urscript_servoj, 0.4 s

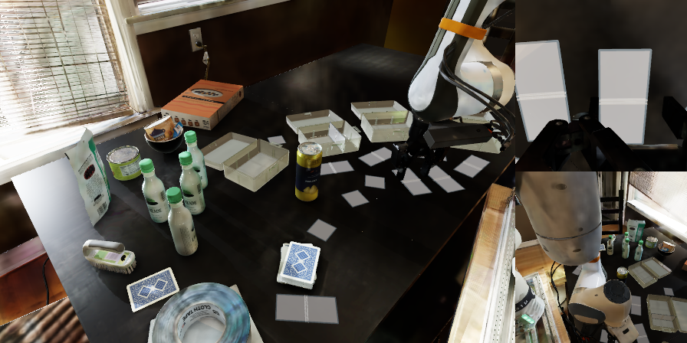R joints -46 26 2 -154 -4 180 3, 280 -261 27, 1 1 -100, 68 73 1, 64. Camera 195 495 546, 49 -63 -60, -80 -60 -3
servoj([-0.8014, 0.4592, 0.0285, -2.6824, -0.0627, 3.1365, 0.0579])
rq_move(71)

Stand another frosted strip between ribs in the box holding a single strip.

servoj([-0.7808, 0.5268, 0.0031, -2.6480, -0.0666, 3.1689, 0.0561])
rq_move(70)
